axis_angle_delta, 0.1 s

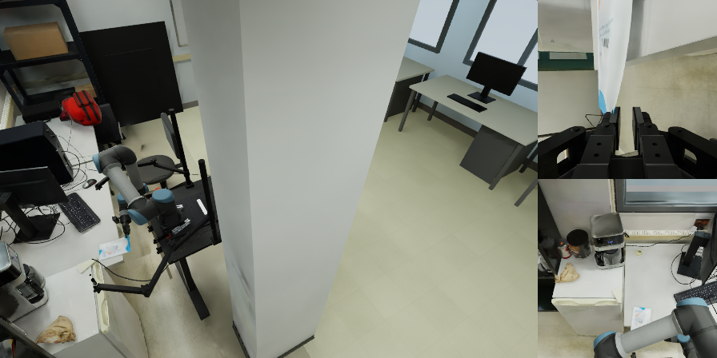R 301 -214 14, 23 89 -39, -7 -38 -92, 11. Camera 105 1412 1740, -38 -64 -67, -86 52 0

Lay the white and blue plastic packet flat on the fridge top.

position: 0.1 0.1 0.2; gripper: 0.0
